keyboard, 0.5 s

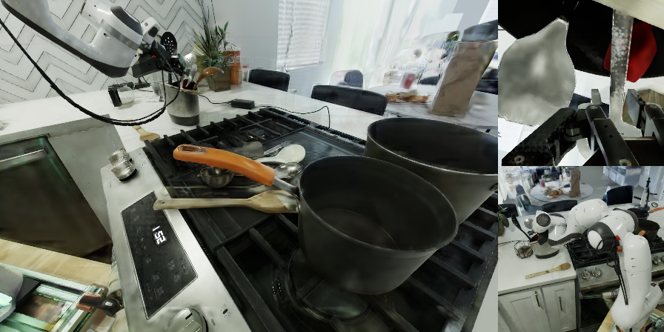R -275 133 916, 51 62 59, -84 22 49, 31. Camera 311, -2 55 83, 100 3 0

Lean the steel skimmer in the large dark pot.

> x31
